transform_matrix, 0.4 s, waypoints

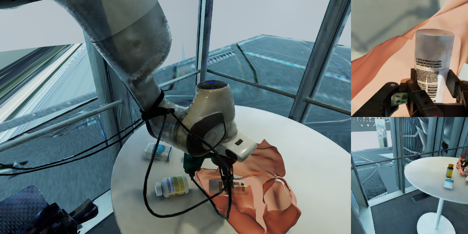R 594 -228 32, 16 -19 -97, 80 59 2, 44. Camera 162 -391 544, 64 56 -53, 67 -75 0
matrix: -0.572 0.804 0.162 0.594 0.782 0.595 -0.186 -0.228 -0.246 0.021 -0.969 0.032; gripper: 0.044

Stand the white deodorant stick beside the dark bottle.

matrix: -0.565 0.808 0.166 0.601 0.788 0.588 -0.184 -0.229 -0.246 0.027 -0.969 0.026; gripper: 0.003
